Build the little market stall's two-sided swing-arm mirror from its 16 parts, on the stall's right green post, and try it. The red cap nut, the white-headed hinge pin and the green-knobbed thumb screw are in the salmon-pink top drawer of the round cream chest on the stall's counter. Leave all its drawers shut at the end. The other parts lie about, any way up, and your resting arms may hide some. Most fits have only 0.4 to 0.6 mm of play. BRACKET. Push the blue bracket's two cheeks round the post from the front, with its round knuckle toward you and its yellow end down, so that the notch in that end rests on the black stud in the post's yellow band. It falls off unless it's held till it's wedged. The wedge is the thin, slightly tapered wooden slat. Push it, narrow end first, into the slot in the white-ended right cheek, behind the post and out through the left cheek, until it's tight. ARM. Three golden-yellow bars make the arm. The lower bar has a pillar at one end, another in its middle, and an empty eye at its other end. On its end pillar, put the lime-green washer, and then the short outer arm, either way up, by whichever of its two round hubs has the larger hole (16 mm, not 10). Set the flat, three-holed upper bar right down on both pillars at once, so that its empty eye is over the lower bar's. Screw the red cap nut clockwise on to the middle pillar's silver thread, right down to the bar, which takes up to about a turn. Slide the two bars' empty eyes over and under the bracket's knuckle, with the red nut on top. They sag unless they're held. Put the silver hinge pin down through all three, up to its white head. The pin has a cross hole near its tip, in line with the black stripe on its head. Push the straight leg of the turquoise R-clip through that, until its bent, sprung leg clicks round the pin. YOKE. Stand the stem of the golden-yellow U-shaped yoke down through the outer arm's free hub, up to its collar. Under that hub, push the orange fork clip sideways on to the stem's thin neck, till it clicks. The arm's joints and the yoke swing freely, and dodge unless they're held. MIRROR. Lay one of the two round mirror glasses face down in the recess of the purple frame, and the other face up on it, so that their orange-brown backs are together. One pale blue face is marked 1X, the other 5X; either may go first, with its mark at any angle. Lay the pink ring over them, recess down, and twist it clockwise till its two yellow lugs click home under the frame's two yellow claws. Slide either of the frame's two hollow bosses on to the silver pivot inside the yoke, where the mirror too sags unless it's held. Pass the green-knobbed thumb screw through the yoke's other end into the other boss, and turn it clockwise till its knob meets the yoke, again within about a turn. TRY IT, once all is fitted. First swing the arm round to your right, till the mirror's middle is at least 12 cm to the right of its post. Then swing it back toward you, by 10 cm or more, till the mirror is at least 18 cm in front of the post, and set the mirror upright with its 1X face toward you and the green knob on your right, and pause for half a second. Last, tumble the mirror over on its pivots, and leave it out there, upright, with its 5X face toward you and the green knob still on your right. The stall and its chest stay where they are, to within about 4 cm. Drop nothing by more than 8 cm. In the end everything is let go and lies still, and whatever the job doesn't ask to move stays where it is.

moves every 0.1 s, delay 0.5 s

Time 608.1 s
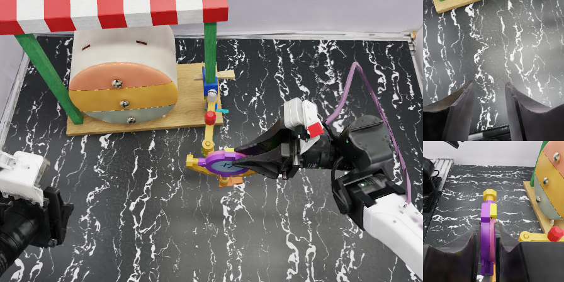C564 R512647318400497504505497600016 L437655299520556580597498477036

hold
hold
hold
hold
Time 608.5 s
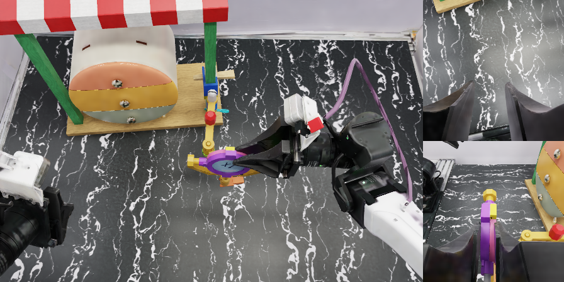C564 R512647318400498505505501600016 L437655299520556580597498477036

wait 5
R499499500512501500490
R498499500524502500490
R498499496535502500490
R499500493542502500490
R498501490546503500490
R497501490547503500490
R497502491548503501490
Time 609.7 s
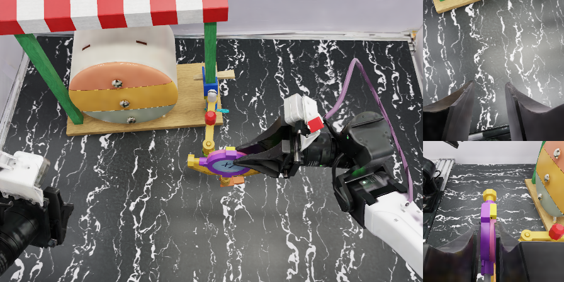C564 R513647318400499505505496600016 L437655299520556580597498477036

R498501493549503501490
R498502493550503502490
R498501493551503502490
R497501493552503503490
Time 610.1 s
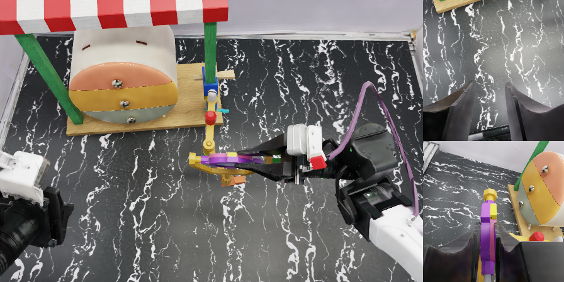C564 R513647315400499505505461592016 L437655299520556580597498477036

R498501494552503503490
R498500495552503503490
R498500495552503504490
R498503495548503503490
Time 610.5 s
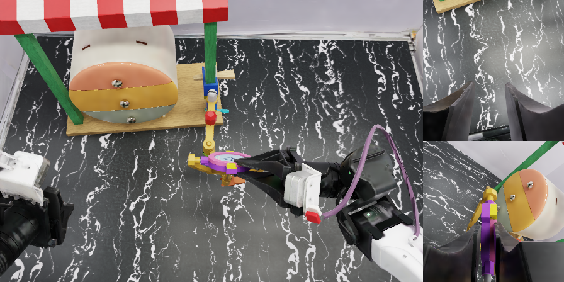C564 R513650311400499504504428570016 L437655299520556580597498477036

R498506496545503503490
R498508498535503502490
R498509499526502501490
R498506500517502501490
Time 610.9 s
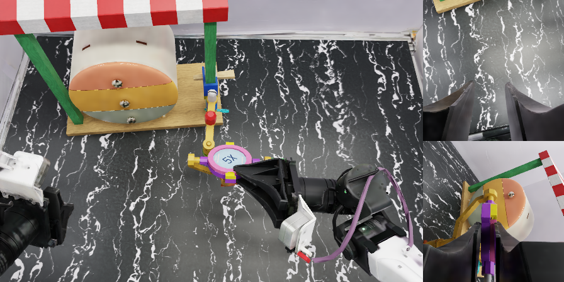C564 R512652309400498504503408540016 L437655299520556580597498477036

R499504499511502501490
R499503499507502501490
R499502499505502501490
R498502499504501501490
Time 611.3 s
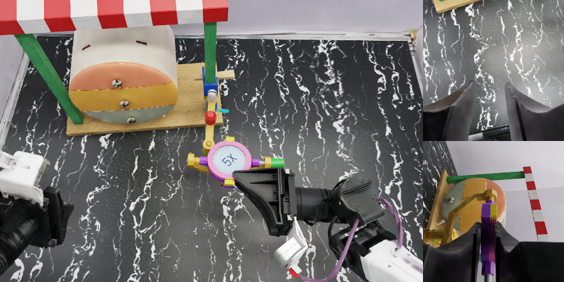C564 R512656308400498503502400503016 L437655299520556580597498477036

R498502499503501501490
R499501499503501501490
hold
hold
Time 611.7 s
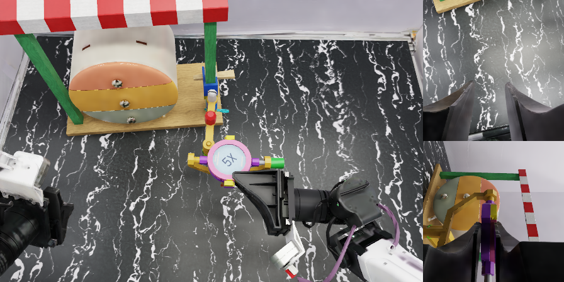C564 R512657308400498504502400497016 L437655299520556580597498477036

hold
hold
hold
R500500500499500500537
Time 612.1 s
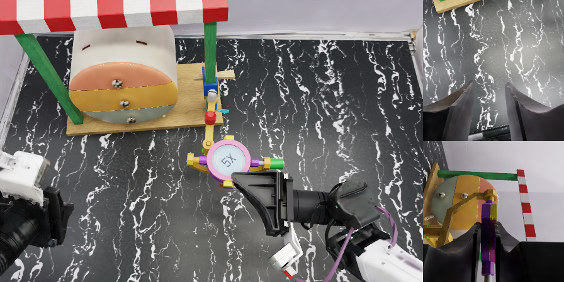C564 R512657308400497504502400494016 L437655299520556580597498477036

R501499500499499499537
R501499500499499499531
R501499500
R504500496
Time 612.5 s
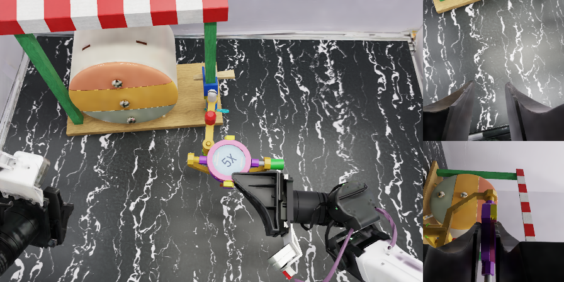C564 R512657308400497505503400494016 L437655299520556580597498477036

R506499493
R508499489
R509503487500498500500
R510506487498498499500
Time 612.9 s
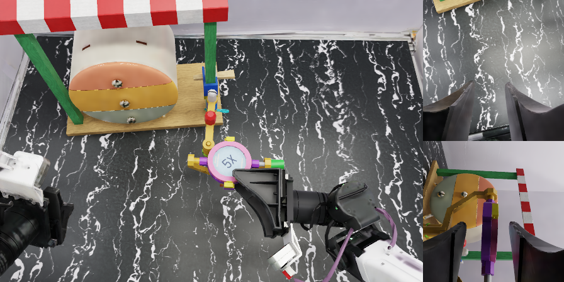C564 R512657308400497505502400494052 L437655299520556580597498477036

R511506487497498499500
R511502487497498499500
R511502487496498499500
R508500491486498498500
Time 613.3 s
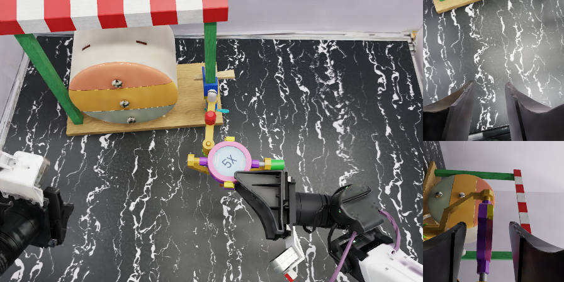C564 R513656306400496504503400492052 L437655299520556580597498477036

R505498496476497498500
R503494499468497498500
R502490502464497498500
R501486505463498498500
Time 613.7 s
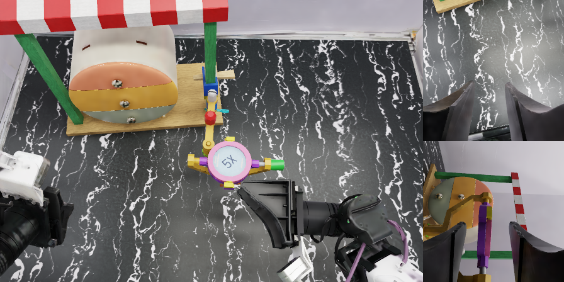C564 R516655302400495503504401490052 L437655299520556580597498477036

R502485506462498499500
R502487507461498498500
R502489507460497498500
R501489508460497498500
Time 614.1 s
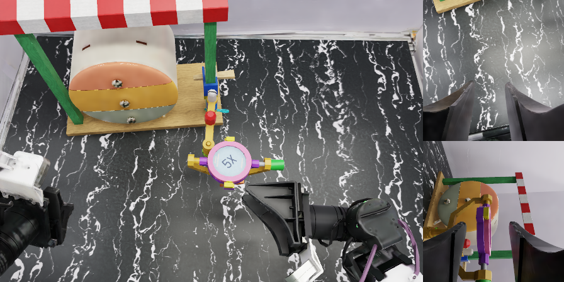C564 R517653300400496503504401509052 L437655299520556580597498477036

R501489509461497499500
R501491510460497499500
R501490510461497499500
R501490510462497499500
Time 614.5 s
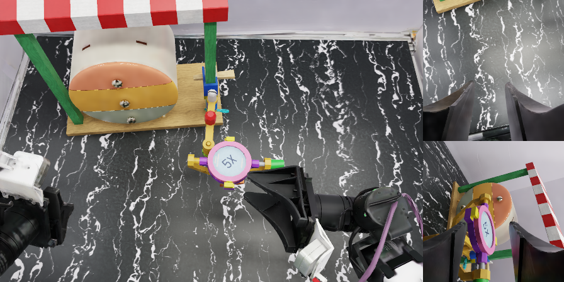C564 R518648303400496504505408538052 L437655299520556580597498477036

R501489511462497499500
R502491511462497499500
R502491512462497499500
R502492512462497499500
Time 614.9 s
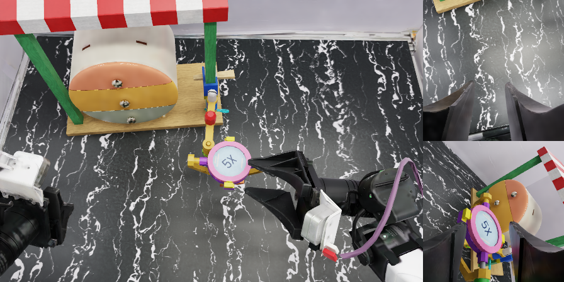C564 R518645307400496504506425566052 L437655299520556580597498477036

R502493513463497500500
R502494513463497500500
R503494513464497500500
R502491513466497500500
